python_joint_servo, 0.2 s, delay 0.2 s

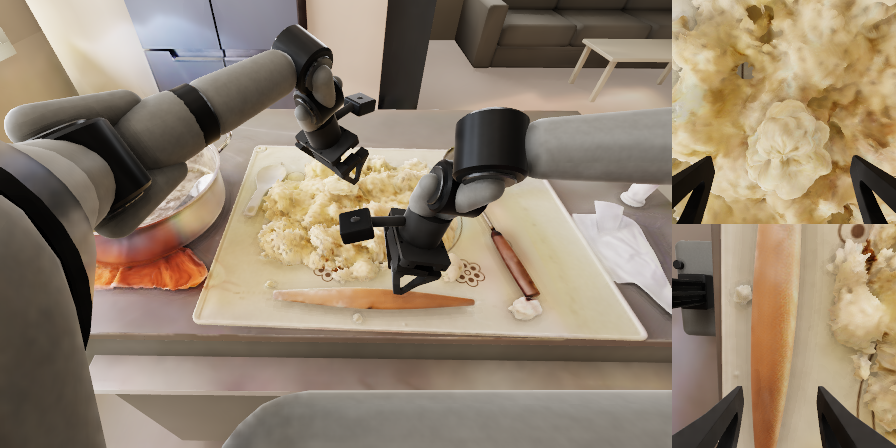R joints -70 46 -78 -127 30 60 -41, 360 -33 66, -7 20 -98, 100 3 -7, 45. L joints -57 24 -46 -85 42 72 -19, 594 55 94, 26 -26 -93, -74 -67 -2, 87. Torso joints 699. Base. Camera 66 61 484, 70 0 -72, 0 -100 0
right.servo_j([-1.218, 0.805, -1.361, -2.213, 0.521, 1.050, -0.713])
right.gripper.move(0.045)
left.servo_j([-1.003, 0.416, -0.807, -1.488, 0.736, 1.262, -0.334])
left.gripper.move(0.087)
torso.move(0.699)
base.move(0.000, 0.000, 0.000)

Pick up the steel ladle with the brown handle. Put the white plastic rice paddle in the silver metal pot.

right.servo_j([-1.350, 0.876, -1.449, -2.127, 0.238, 0.695, -0.989])
right.gripper.move(0.034)
left.servo_j([-0.943, 0.549, -0.733, -1.618, 0.873, 1.155, -0.200])
left.gripper.move(0.088)
